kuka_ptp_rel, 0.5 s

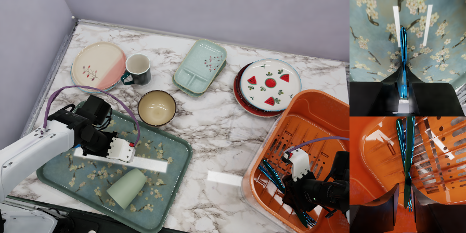R joints -15 84 51 -53 -21 -54, 229 -325 57, 15 33 -93, 67 -73 -15, 26. L joints -10 92 52 -48 12 80, 254 264 19, -1 -20 -98, -100 0 1, 8. Camera 141 -10 751, 35 8 -93, 21 -98 -1

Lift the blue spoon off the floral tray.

R: PTP_REL {A1 -2.28, A2 -6.55, A3 11.84, A4 -15.41, A5 -7.96, A6 1.61}
R: GRIP(26.4)
L: PTP_REL {A1 -0.05, A2 -0.98, A3 2.00, A4 -2.82, A5 0.04, A6 -0.05}
L: GRIP(0.0)
